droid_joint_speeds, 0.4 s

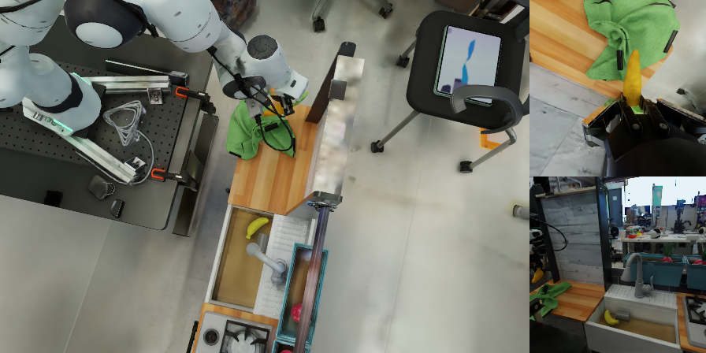R joints 21 46 -3 -115 -14 175 2, 597 203 109, 24 2 -97, -50 86 -10, 27. Camera 643 -250 1227, -5 19 -98, 96 26 0

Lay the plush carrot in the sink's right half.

[0.00, -0.03, -0.01, -0.03, 0.01, -0.01, -0.01, 1.00]
